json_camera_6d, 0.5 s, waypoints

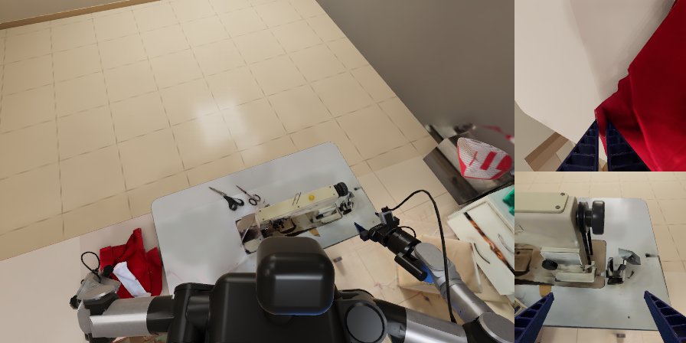R 456 198 1072, -33 -37 87, 91 -35 20, 103. L -741 585 1102, -58 55 60, 80 25 55, 10. Camera 1290, 1 -48 -88
{"right": {"position": [0.456, 0.198, 1.072], "rotation": [-0.231, -0.859, -0.457, 0.915, -0.352, 0.199], "gripper": 0.103}, "left": {"position": [-0.741, 0.585, 1.102], "rotation": [-0.155, -0.798, 0.583, 0.797, 0.248, 0.551], "gripper": 0.010}}

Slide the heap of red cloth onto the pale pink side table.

{"right": {"position": [0.456, 0.198, 1.072], "rotation": [-0.231, -0.859, -0.457, 0.915, -0.352, 0.199], "gripper": 0.103}, "left": {"position": [-0.763, 0.594, 1.099], "rotation": [-0.152, -0.791, 0.593, 0.775, 0.277, 0.568], "gripper": 0.000}}
